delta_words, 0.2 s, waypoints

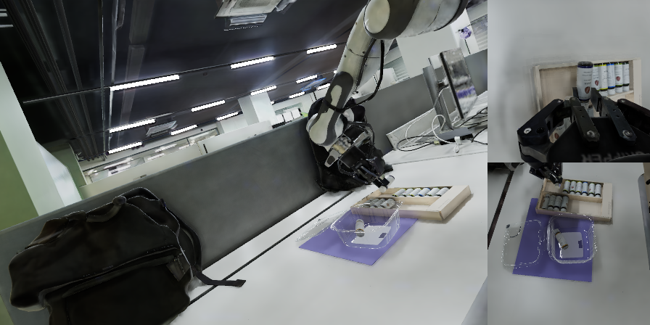R 419 297 887, 38 88 -28, 34 -42 -84, 22. Camera 362, -2 5 100, 93 37 0

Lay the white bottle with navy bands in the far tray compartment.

R left 2 down 8 away 3 tipright 1 close 22
